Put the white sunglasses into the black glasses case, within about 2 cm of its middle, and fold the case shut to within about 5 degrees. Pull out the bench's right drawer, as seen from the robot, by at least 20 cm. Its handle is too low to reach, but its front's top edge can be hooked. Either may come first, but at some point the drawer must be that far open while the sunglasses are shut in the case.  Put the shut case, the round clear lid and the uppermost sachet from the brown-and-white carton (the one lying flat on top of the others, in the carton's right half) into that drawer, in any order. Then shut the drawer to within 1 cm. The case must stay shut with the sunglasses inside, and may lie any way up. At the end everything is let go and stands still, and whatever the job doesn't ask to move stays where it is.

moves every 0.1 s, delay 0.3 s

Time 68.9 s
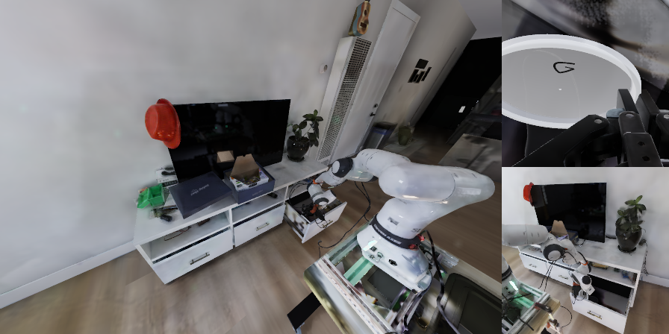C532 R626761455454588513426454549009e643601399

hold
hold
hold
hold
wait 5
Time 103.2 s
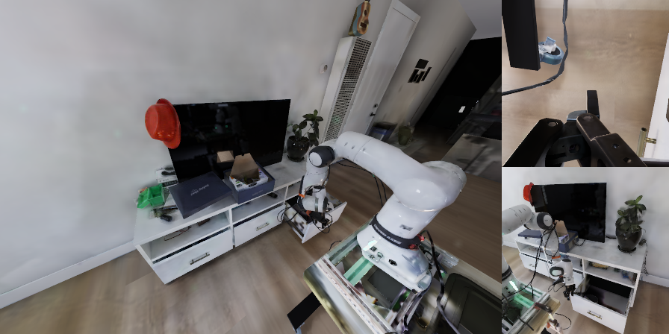C532 R642740410520596483454524585055e602576398

R495523506503498503500
R492516511503499502500
R489508514503500502500
R487504515
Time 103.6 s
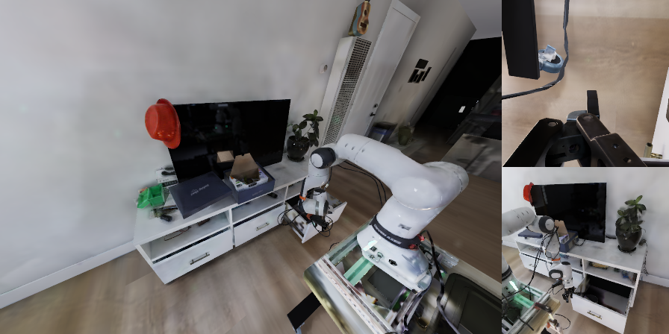C532 R642746409519597484453523585055e605579399

R484502519502499502500e492502496
R479502528504499502500
R473503539506498503500
R468503546508499504500
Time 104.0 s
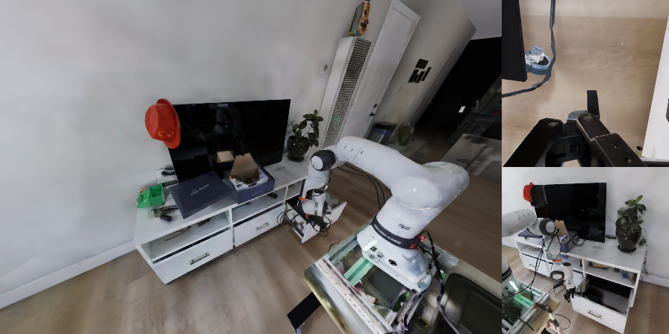C532 R641749412517597486453521586055e606582399

R466503550508499505500
R465503551508499506500
R466503550508499505500
R468504549508499505500
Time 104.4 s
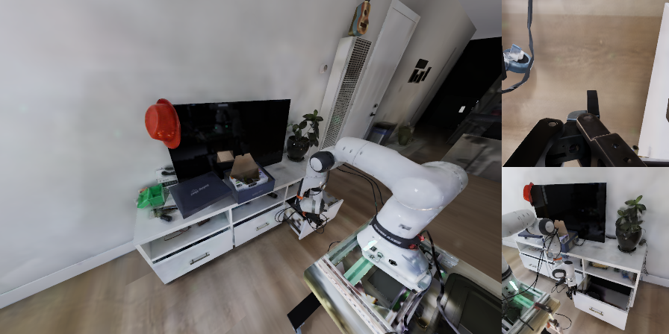C532 R635749423515598491452515586055e605583398

R476504536506499504500e502508499
R476504536506498504500
R476504537506498504500
R474505541507499504500
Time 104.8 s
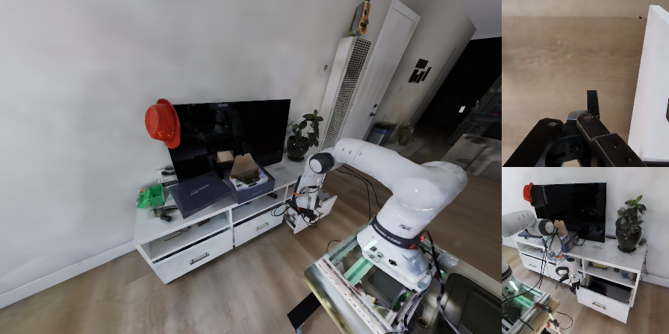C532 R626750437510599498451507587055e604585397

R478504534506499504500
R476504537507499504500
R475504540507499504500
R473504544507499504500
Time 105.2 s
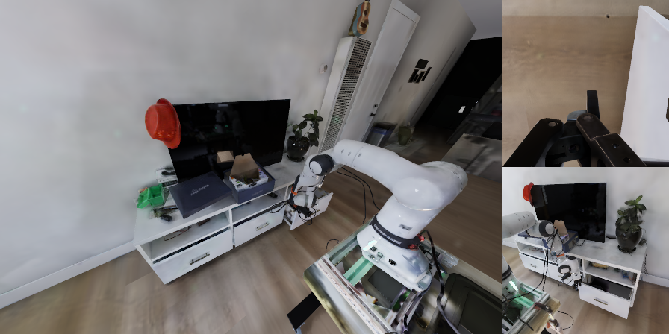C532 R621750446507600503451501587055e604587397

R478504536506499504500
R477504536506498503500e507517497
R479504533506498503500
R482504531506499503500
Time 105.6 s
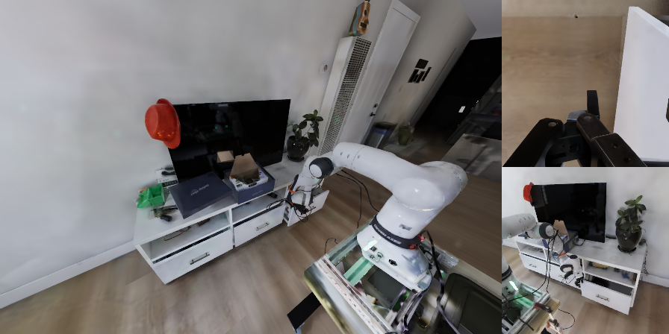C532 R615751456504600509451495587055e605591396

R485503528505500504500
R488503526504500503500
R492502520503500503500
R493502518503500502500
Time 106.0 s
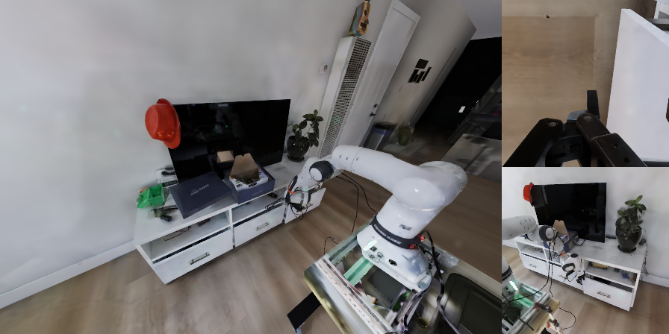C532 R610752463503599513450490586055e606594395

R494502516503500502500
R494502515502500502500
R496501513
R495501513
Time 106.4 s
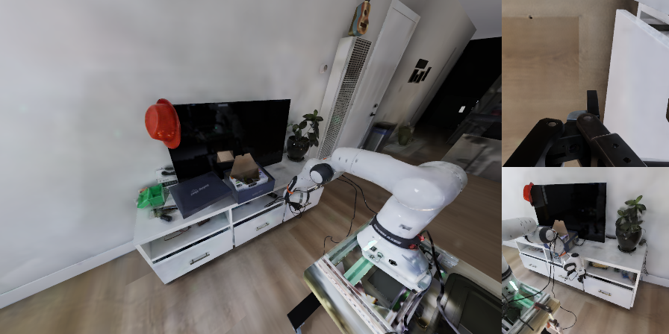C532 R607752467501599515450487586055e606597394

R495501513502500501500
R495501514e509508500
R495500513503499501500e509506501
R497500510
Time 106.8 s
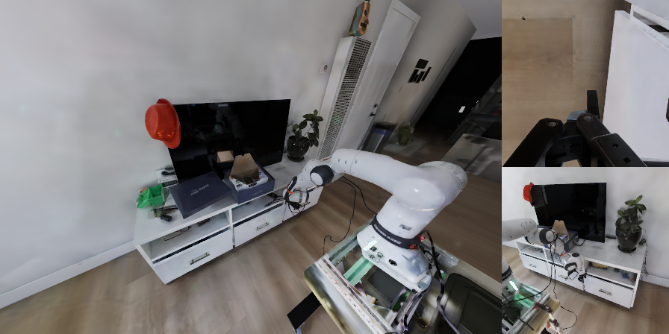C532 R606752470500599515450487586055e607599393

R498500508502500502500
R498499508502501503500
R498499508502501503500
R498498508502501503500
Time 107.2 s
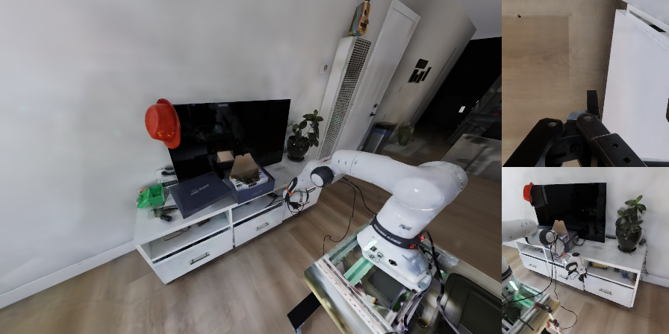C532 R606753471501599516449487585055e608600393

R498498508502501502500
R498498507
R498498507
R498497507
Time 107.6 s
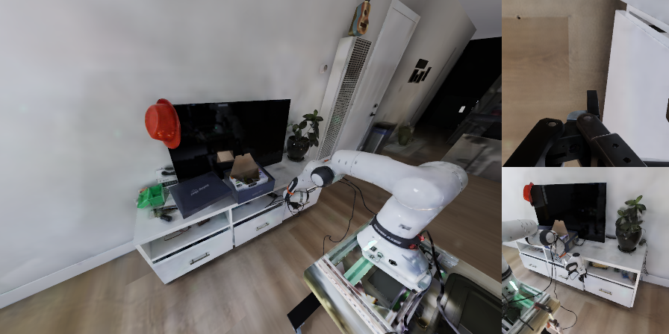C532 R606753471500599516450487585055e608600393

R502493501
R506488495
R510474488500499500500
R515461480
R515448473496499498500
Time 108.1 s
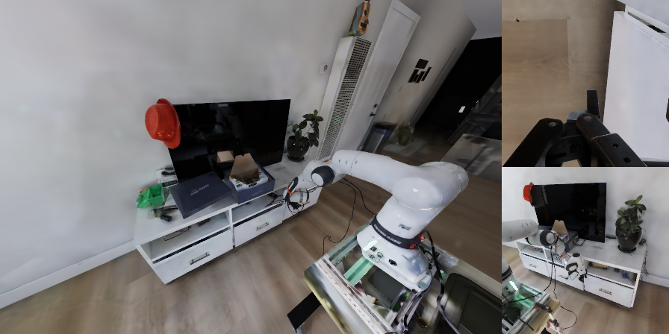C532 R606753471499599517451485586055e609599394

R515441465494499497500
R513448460492499497500
R512456457492499497500
R511471458493499498500
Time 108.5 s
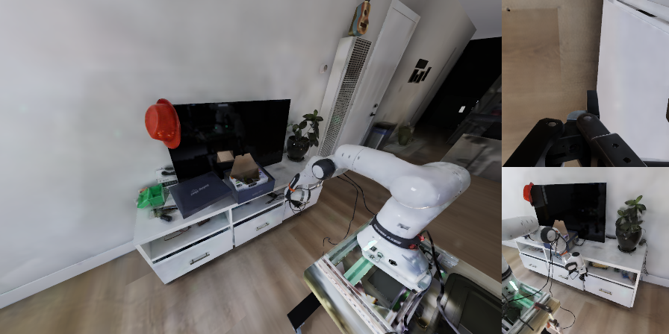C532 R609744473499598521451481585055e610590398

R511482462494499498500
R510490466495499498500
R510494470495499498500
R509495472496500498500
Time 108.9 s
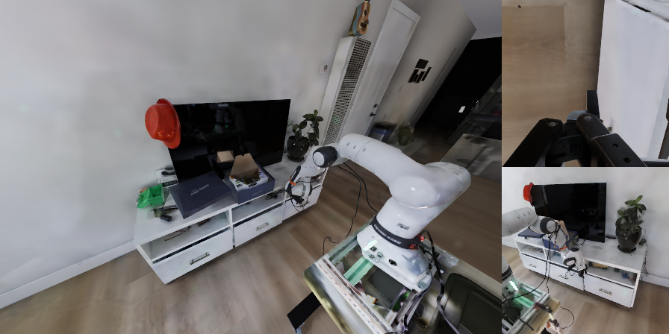C532 R609734470499598518451484585055e609578401

R508495474496500498500
R507496476496500498500
R507499477496500498500
R507503479496500498500
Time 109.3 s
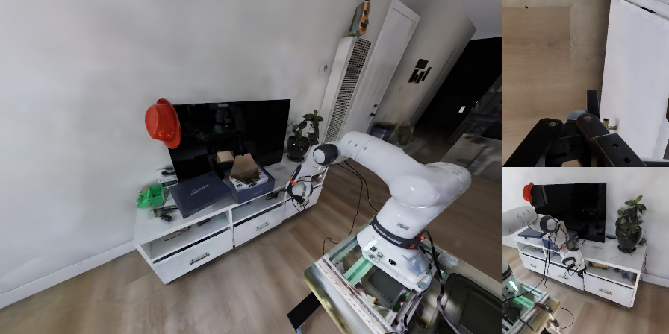C532 R610733468500598518450484585055e609576402

R506505483497500499500
R504505490
R502503496
R500502501
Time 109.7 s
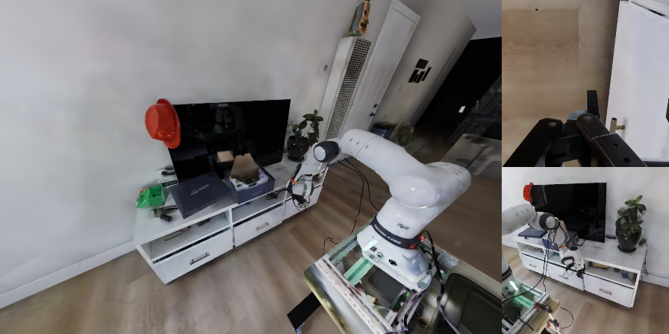C532 R611732464500599515450487586055e609573402

R499501503
R499501504
R499501504
R499501503
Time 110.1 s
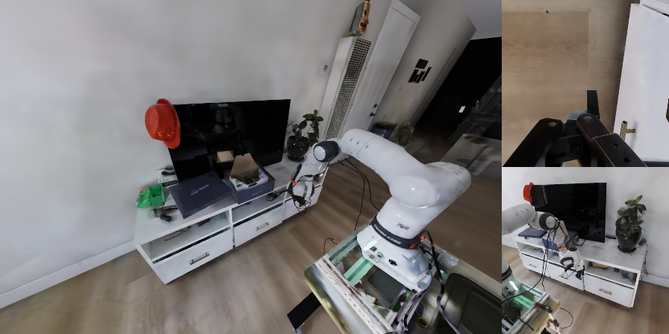C532 R612733462501599514450488586055e609572402

R499501503
R500501503
R500501502
R500502502
R500502501
R500502500
R501502500
R501502500
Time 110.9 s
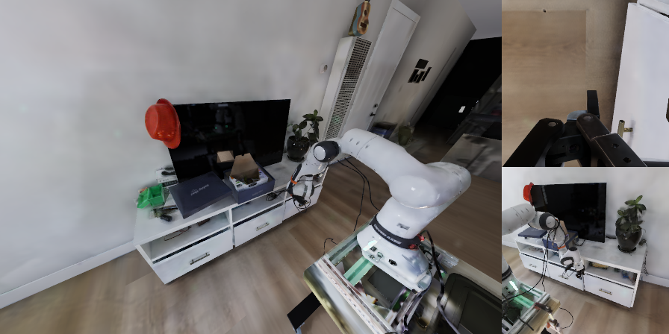C532 R611732462501599514450488586055e609572402

R501502500
R501502500
R501502500
hold
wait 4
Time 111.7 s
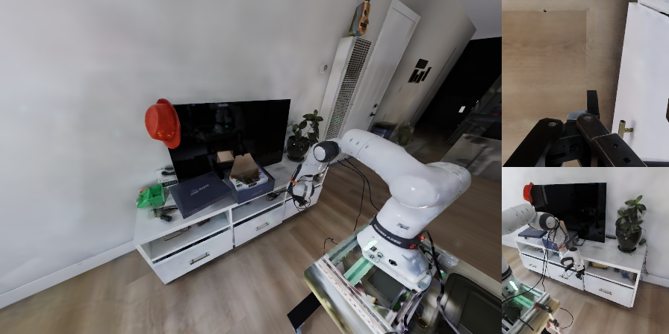C532 R612733462501599514450488586055e609573402

hold
hold
hold
hold
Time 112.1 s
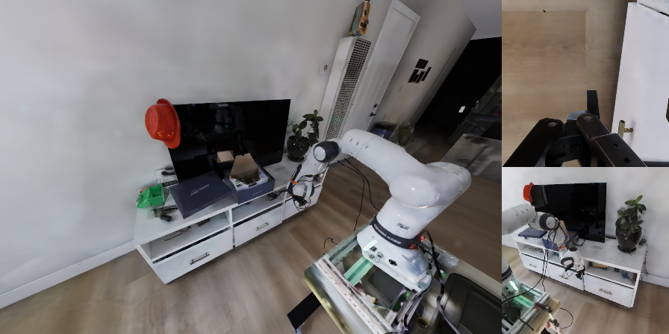C532 R612733462501599514450488586055e609573402

done
